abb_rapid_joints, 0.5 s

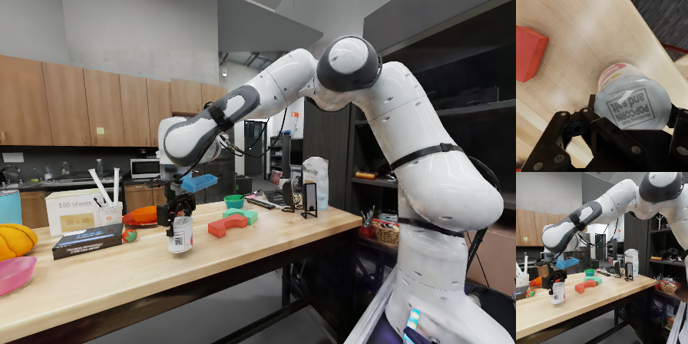R joints 20 24 18 -101 -9 125 6, 536 381 82, 0 1 -100, -56 83 0, 79. Camera -32 535 337, 75 -64 -13, -65 -76 -1
MoveAbsJ [19.5,24.4,17.9,-100.5,-9.1,125.5,6.4], vmax, fine, tool0;
g_MoveTo 78.6;

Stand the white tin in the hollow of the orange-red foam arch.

MoveAbsJ [14.1,13.3,16.8,-108.5,-4.4,122.5,4.7], vmax, fine, tool0;
g_MoveTo 37.5;
